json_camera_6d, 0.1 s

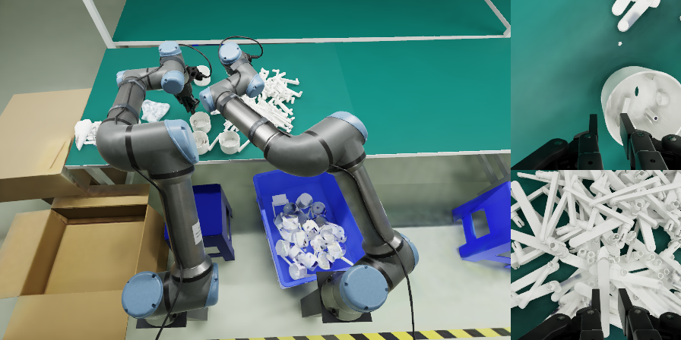R -47 -347 1238, 13 16 98, 99 8 -14, 18. L -292 -269 1249, 6 53 84, 83 44 -34, 22. Camera 1043, 0 -50 -87
{"right": {"position": [-0.047, -0.347, 1.238], "rotation": [0.100, -0.983, 0.151, 0.987, 0.078, -0.144], "gripper": 0.018}, "left": {"position": [-0.292, -0.269, 1.249], "rotation": [0.551, -0.721, 0.420, 0.832, 0.441, -0.335], "gripper": 0.022}}

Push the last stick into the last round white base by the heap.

{"right": {"position": [-0.045, -0.345, 1.257], "rotation": [0.092, -0.980, 0.175, 0.987, 0.066, -0.148], "gripper": 0.025}, "left": {"position": [-0.292, -0.263, 1.259], "rotation": [0.552, -0.721, 0.419, 0.832, 0.442, -0.334], "gripper": 0.022}}
